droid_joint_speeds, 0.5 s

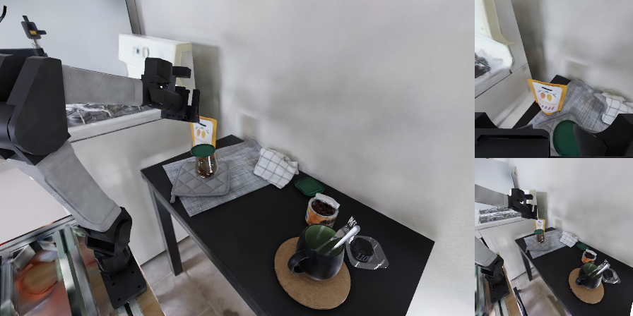R joints 35 78 58 -7 2 1, 343 233 240, 76 48 -45, 54 -84 0, 72. Camera 22 -408 539, 54 64 -55, 77 -64 1

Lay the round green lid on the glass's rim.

[0.00, -0.05, 0.03, -0.09, 0.00, 0.00, 0.00]
